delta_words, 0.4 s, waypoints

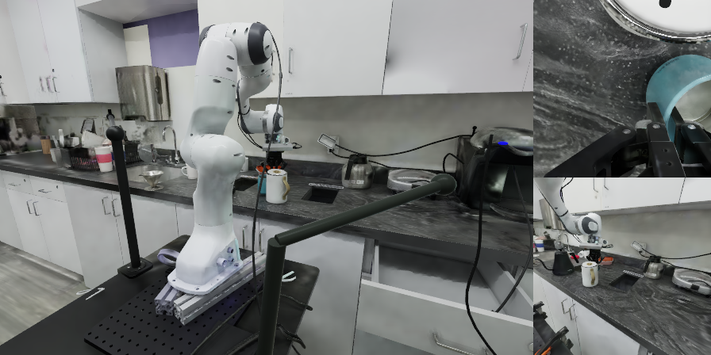R 35 316 1157, 1 100 -5, -100 0 -4, 9. Camera 389, 0 26 97, 100 0 0

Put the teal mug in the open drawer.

R right 30 up 20 away 20 tipaway 1 close 9
